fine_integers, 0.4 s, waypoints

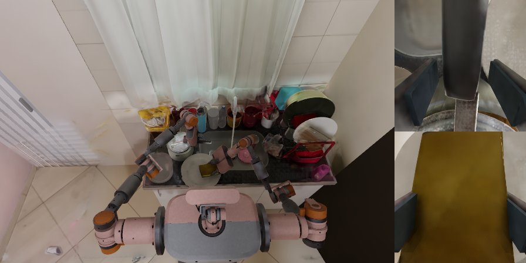R 414 -33 195, -14 60 -79, 97 24 1, 64. L 585 47 225, -4 -21 -98, -99 11 1, 46. Camera -173 28 1504, 55 1 -84, -2 -100 -3
41371,-3258,19543,-15859,-20237,-5530,6354,58545,4694,22467,19852,-22060,1950,4597

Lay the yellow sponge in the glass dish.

41371,-3257,19544,-15856,-20240,-5531,4342,55721,5259,25723,19913,-21410,2918,5588
